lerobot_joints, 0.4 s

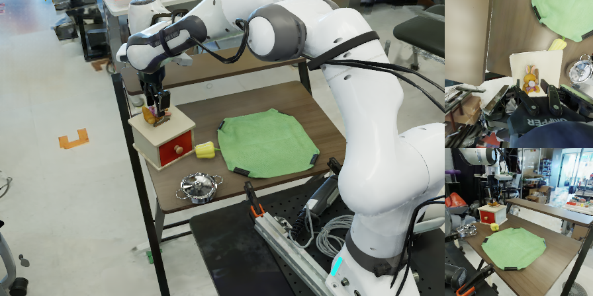R joints 14 50 15 -77 -15 126 -74, 668 316 149, 1 0 -100, -96 -27 -1, 59. Camera -466 493 1044, 69 -23 -68, -32 -95 0
{"j1.pos": 14.0, "j2.pos": 50.4, "j3.pos": 15.4, "j4.pos": -77.2, "j5.pos": -14.8, "j6.pos": 125.7, "j7.pos": -73.5, "grip.pos": 67}

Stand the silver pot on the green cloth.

{"j1.pos": 12.2, "j2.pos": 37.6, "j3.pos": 17.6, "j4.pos": -94.6, "j5.pos": -14.0, "j6.pos": 129.6, "j7.pos": -68.9, "grip.pos": 66}
